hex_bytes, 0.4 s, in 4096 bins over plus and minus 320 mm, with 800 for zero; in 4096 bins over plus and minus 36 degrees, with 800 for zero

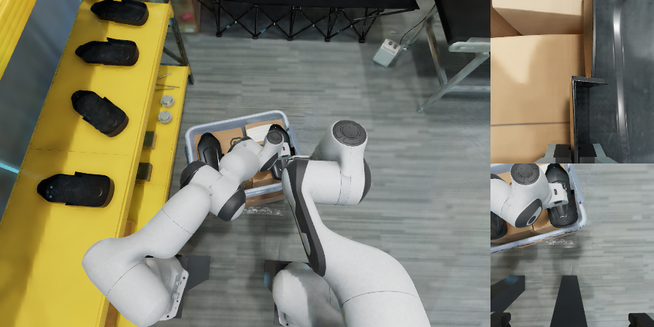R 220 777 238, 2 100 -2, 100 -2 -6, 78. L 123 1291 471, 0 100 0, 99 0 16, 5. Camera 1120, 0 94 33, 100 0 0

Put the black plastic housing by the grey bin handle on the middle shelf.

8008008008008008000008057556158057F9768FFF
